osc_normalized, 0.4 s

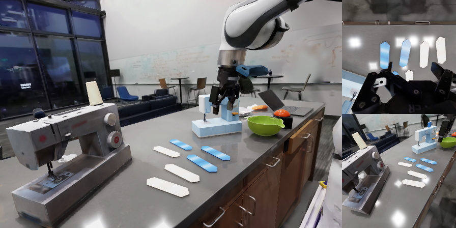R 365 -51 248, 14 4 -99, 4 100 4, 88. Camera 31 491 414, 74 -63 -25, -66 -75 -7

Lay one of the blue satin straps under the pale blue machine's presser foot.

[0.240, 0.136, 0.026, -0.061, -0.264, 0.007, -0.99]
